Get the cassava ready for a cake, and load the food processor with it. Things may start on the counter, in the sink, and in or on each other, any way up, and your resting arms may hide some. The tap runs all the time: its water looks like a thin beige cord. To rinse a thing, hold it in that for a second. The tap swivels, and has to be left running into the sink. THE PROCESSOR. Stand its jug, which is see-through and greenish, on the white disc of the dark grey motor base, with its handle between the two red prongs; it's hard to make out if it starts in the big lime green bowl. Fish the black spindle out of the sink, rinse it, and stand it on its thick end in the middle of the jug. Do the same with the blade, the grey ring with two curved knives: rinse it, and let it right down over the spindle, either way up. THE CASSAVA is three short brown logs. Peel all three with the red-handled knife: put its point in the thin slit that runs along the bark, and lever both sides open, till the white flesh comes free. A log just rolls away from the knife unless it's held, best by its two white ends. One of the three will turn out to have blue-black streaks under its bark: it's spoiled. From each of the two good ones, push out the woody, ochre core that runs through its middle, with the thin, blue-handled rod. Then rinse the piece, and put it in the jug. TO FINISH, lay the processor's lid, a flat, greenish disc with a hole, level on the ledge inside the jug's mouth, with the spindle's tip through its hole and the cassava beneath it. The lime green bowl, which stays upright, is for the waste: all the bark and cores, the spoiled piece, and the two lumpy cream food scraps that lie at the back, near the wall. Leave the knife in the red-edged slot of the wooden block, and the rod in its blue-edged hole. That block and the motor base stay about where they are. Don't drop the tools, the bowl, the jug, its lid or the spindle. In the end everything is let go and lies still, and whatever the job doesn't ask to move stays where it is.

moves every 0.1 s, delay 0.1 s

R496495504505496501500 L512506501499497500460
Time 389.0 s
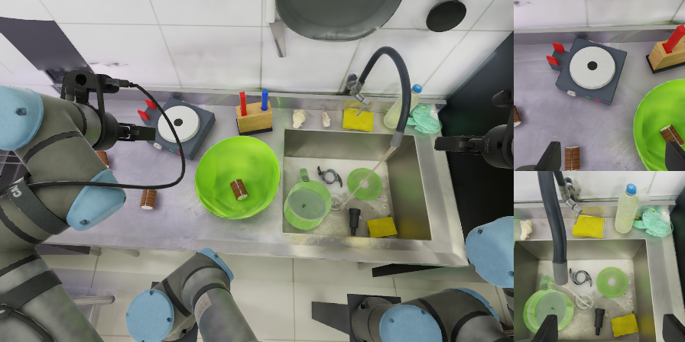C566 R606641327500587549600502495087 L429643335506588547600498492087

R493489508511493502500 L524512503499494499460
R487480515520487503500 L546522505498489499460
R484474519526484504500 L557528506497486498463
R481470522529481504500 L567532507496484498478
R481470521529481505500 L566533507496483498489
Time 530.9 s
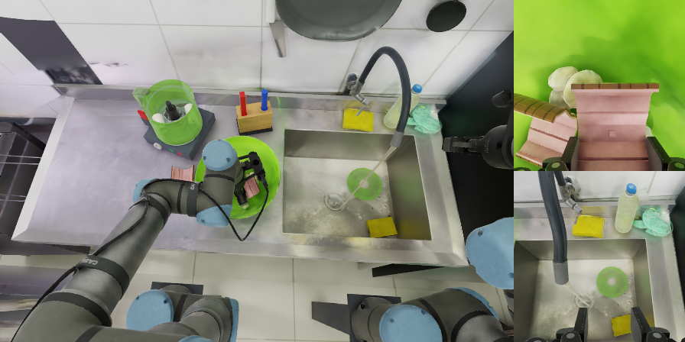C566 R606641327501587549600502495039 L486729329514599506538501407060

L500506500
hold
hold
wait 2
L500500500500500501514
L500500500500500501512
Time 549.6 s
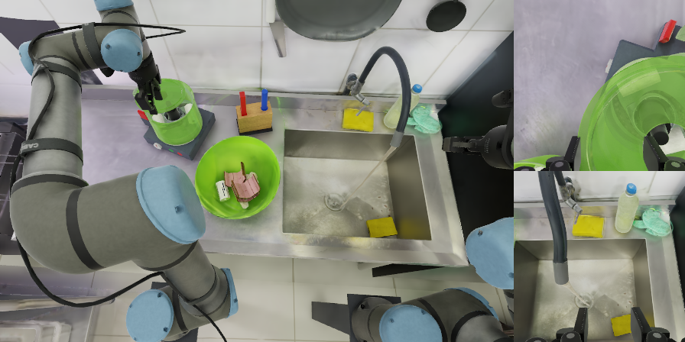C566 R606641327501587549600502495039 L422685382499599484506516599056

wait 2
L506505502500499501490
L512510503
L513514502
L508515501
L504515500
L502515500
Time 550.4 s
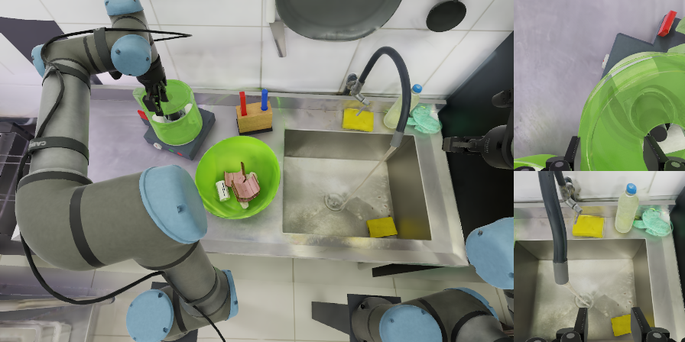C566 R606641327501587549600502495039 L425690383498599484505516599056

L501515499
L501515499
L501510500
L500505500
L500501499499500500514
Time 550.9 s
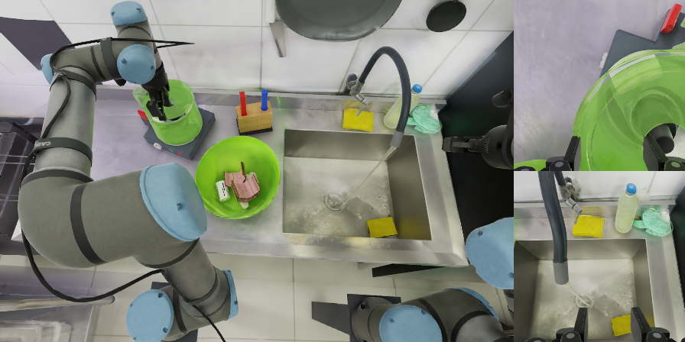C566 R606641327501587549600502495039 L425695383498599484505516599056

L500499498500500500507
L500499498500500500507
hold
L500491500
L501482500
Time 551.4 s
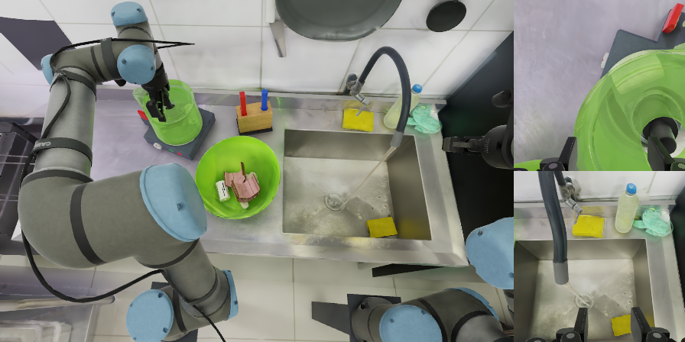C566 R606641327501587549600502495039 L425695383498599484505516599063

L501461499500500500524
L502447498500500500524
R500500500500500500540 L508437492500500500524
R500500500500500500540 L513437487500500500512
R500500500500500500540 L514448485
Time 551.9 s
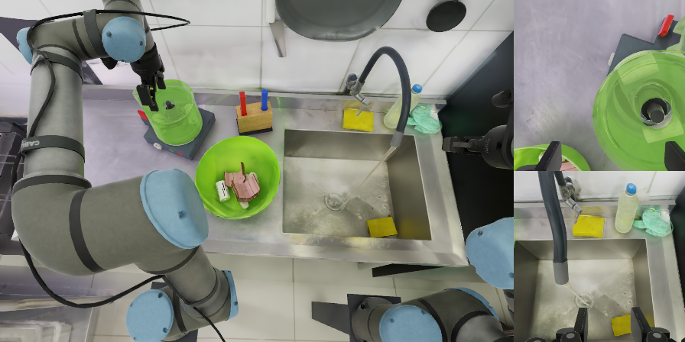C566 R606641327501587549600502495046 L427676381498599483505517598087

R500500500500500500535 L511458488
R500500500500500500521 L506479493
R500500500500500500508 L503490498
hold
hold
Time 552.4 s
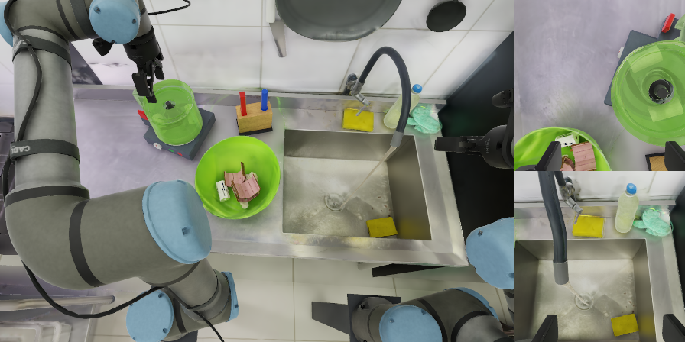C566 R606641327501587549600502495087 L430663378498599483505517598087

hold
L500506501502500500460
L498513503504500500460
L496525505507500499460
L495531507508500499460
L495536507509500499460
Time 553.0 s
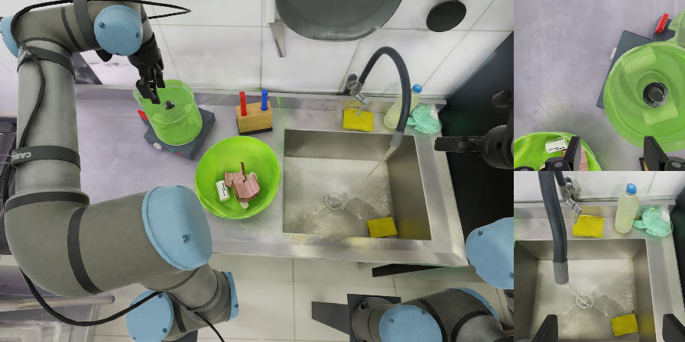C566 R606641327501587549600502495087 L429669379499599489505511599052

L495535506508500499460
L495535505507500499462
L496534504505500500477
L498533502502500500492
L499532500
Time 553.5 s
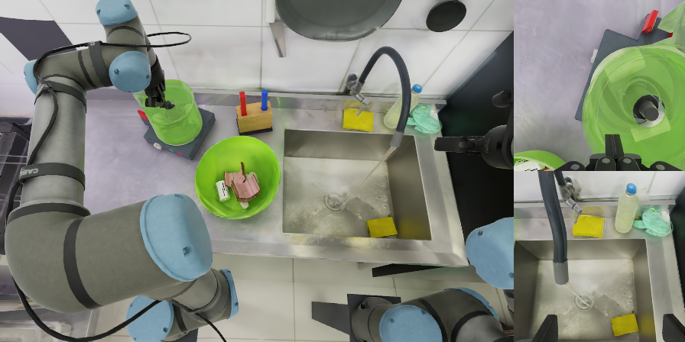C566 R606641327501587549600502495087 L427685382499600500505500600000

L500526500
L500522500
L500514500
L500511499
L500507500
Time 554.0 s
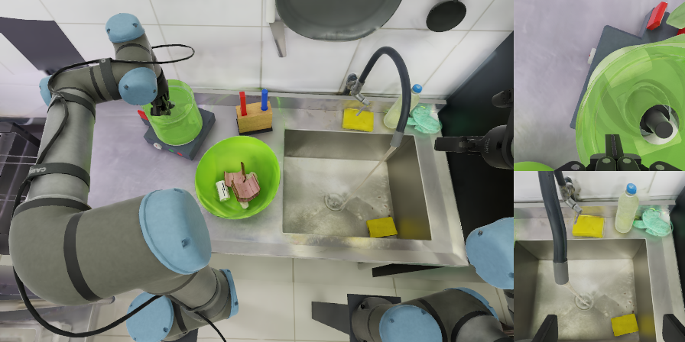C566 R606641327501587549600502495087 L427694382499600500505500600000

L500506501
L500506501
L500506500
L500506500
L500506501
